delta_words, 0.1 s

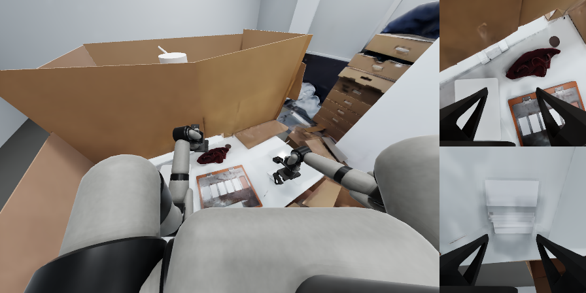R 365 666 357, 0 100 1, 93 0 37, 89. L -131 514 474, -1 87 48, 100 1 0, 89. Base. Camera 693, -1 72 69, 100 1 0

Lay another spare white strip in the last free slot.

R right 1 down 2 away 1 tipaway 0 open 1 L right 0 tipaway 0 B500500500
